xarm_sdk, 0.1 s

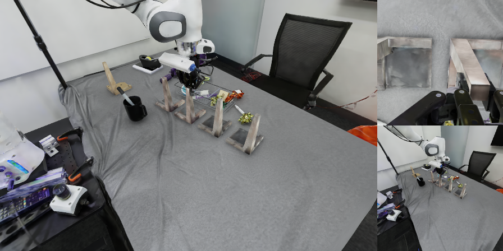R 651 -143 170, -3 3 -100, -24 97 3, 19. Camera 263 -713 611, 40 62 -68, 81 -59 -6
arm.set_servo_cartesian([651.3, -143.5, 170.0, 178.1, -1.4, -166.2])
arm.set_gripper_position(183)

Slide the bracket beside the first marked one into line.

arm.set_servo_cartesian([649.5, -144.3, 171.0, 178.3, -1.5, -166.3])
arm.set_gripper_position(0)
